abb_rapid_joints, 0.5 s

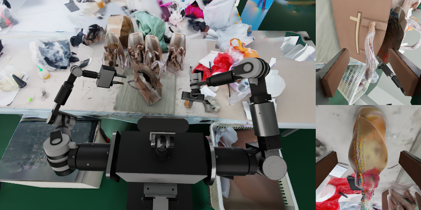R joints 27 100 -47 -89 96 47 -77, 507 -208 91, 41 -7 -91, 15 99 0, 74. L joints 29 59 -52 -83 90 -73 112, 560 274 233, 27 -79 -56, 39 -44 81, 46. Camera -176 11 1160, 51 2 -86, 3 -100 0
T_ROB_R: MoveAbsJ [27.3,100.1,-47.0,-88.7,96.4,46.6,-77.4], vmax, fine, tool0;
T_ROB_R: g_MoveTo 74.0;
T_ROB_L: MoveAbsJ [28.6,59.2,-51.7,-83.4,89.7,-72.9,111.6], vmax, fine, tool0;
T_ROB_L: g_MoveTo 46.3;

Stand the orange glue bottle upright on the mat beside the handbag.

T_ROB_R: MoveAbsJ [23.0,99.2,-46.9,-86.3,93.8,46.9,-77.9], vmax, fine, tool0;
T_ROB_L: g_MoveTo 46.0;
